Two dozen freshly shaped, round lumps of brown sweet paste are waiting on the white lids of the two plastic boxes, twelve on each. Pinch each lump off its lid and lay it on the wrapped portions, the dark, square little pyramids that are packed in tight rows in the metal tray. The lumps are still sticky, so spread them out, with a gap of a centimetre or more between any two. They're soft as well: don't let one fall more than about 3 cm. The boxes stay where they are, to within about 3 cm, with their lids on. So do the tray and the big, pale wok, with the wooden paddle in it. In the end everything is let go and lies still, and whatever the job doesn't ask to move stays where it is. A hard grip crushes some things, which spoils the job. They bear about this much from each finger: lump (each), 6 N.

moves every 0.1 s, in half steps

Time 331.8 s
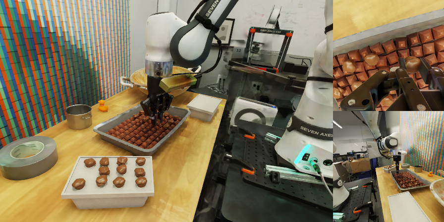C525 R497581398504600499430502428022e580435388

R517528525503494510500
R507532515503496510500
R501538512503498510500
R499532511503498508500
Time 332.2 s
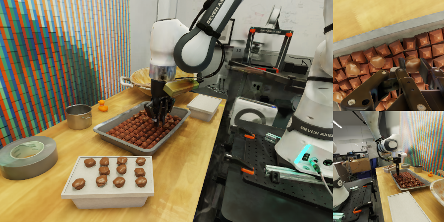C525 R499585400502600498431500428022e579436389

R497530510503496508500
R496524508505496506500
R495522506505496506500
R495522506505496506500
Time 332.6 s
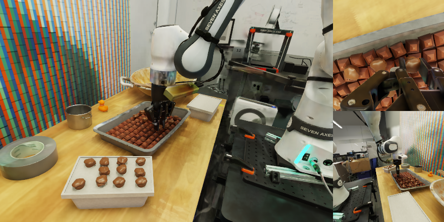C525 R499588400501600498431500428022e576438391

R495518506505496506500
R500512503504498505500
R504506499504498502500
hold
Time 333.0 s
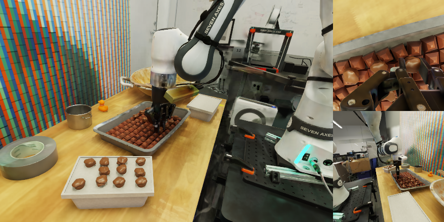C525 R500590400502600498431500428022e575439391

R500500500505498504500
R501500502505498504500
R501500502505498504500
R502500503505498504500
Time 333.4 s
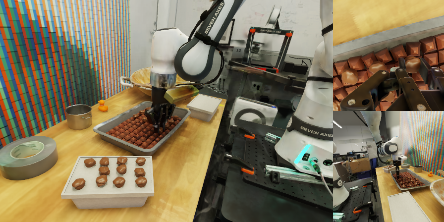C525 R500590400502600498431500427022e575439391

R502500503505498504500
hold
hold
hold
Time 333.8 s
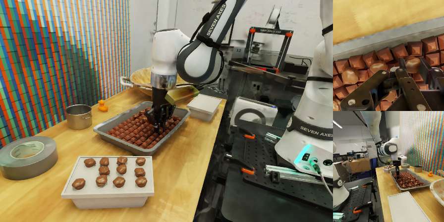C525 R500591400501600500432500427022e575439391

hold
R501496502
R500494503
R501494502
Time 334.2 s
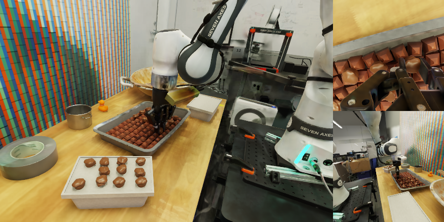C525 R500591400500600500432500427022e575439390

R501494502
R501494502
R501496502
hold
hold
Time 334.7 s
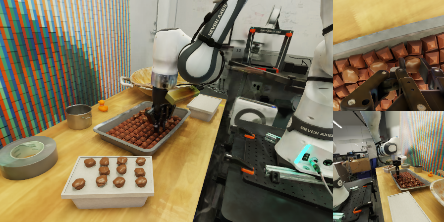C525 R500590400500600500432500427022e576438390

hold
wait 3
R502500499499500498514
R502500499499500498514
R502500499499500498512
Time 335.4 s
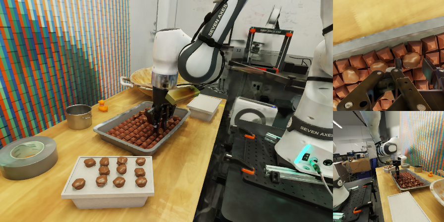C525 R500590400500600500432500427035e576438390

hold
hold
hold
hold
hold
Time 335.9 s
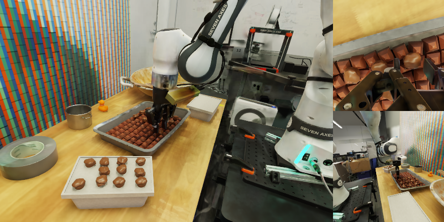C525 R500590401500600500432500427037e576438390

hold
hold
hold
R497468500498492501500
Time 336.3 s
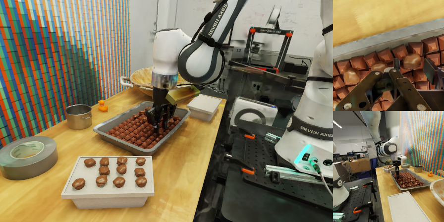C525 R500590400501600500432500427037e576438390

R497436500500482500500
R481408479500476500500
R464392457501472502500
R450414435501472502505
